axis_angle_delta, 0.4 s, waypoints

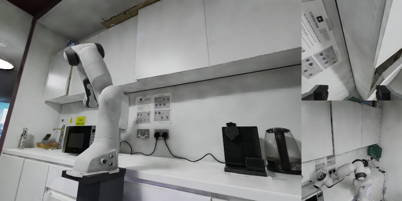R 380 318 516, 65 -68 34, -56 -13 82, 60. Camera -517 -570 158, 82 51 25, 52 -85 3

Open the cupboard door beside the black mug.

position: 2.7 12.2 8.1; rotation: -0.62 -0.73 0.29 36.8; gripper: 6.0
